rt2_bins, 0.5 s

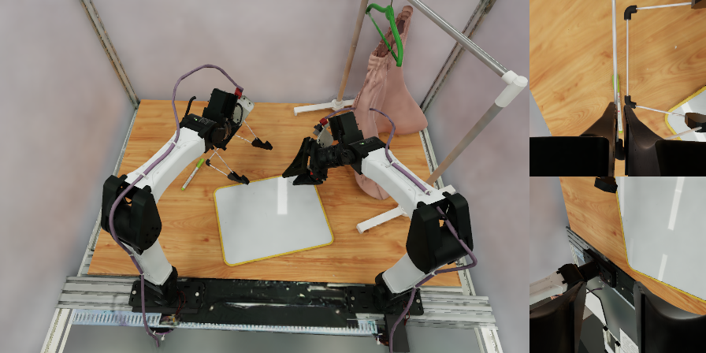R 290 -42 204, 17 78 -61, 0 -62 -79, 39. L 423 176 210, 70 -1 -72, -44 -79 -42, 4. Camera -184 13 963, 53 2 -85, 3 -100 -1

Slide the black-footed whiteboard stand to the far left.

0 129 126 121 134 114 142 152 160 157 124 127 128 139 255
